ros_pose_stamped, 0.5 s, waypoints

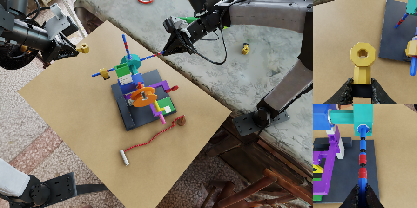R 295 -131 162, -4 87 -49, 100 3 -2, 8. L 359 152 213, 9 -55 -83, -98 -20 3, 21. Camera -83 15 709, 36 -10 -93, -32 -95 -2
right_pose: {position: {x: 0.2951, y: -0.1314, z: 0.1621}, orientation: {x: -0.605, y: -0.617, z: -0.343, w: 0.369}}
right_gripper: {position: 0.0077}
left_pose: {position: {x: 0.3593, y: 0.1516, z: 0.2128}, orientation: {x: 0.745, y: -0.601, z: 0.216, w: 0.196}}
left_gripper: {position: 0.0208}

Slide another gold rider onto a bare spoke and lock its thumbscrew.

right_pose: {position: {x: 0.2951, y: -0.1314, z: 0.1620}, orientation: {x: -0.605, y: -0.617, z: -0.342, w: 0.369}}
right_gripper: {position: 0.0048}
left_pose: {position: {x: 0.3184, y: 0.0653, z: 0.3122}, orientation: {x: 0.755, y: -0.541, z: 0.308, w: 0.207}}
left_gripper: {position: 0.0089}
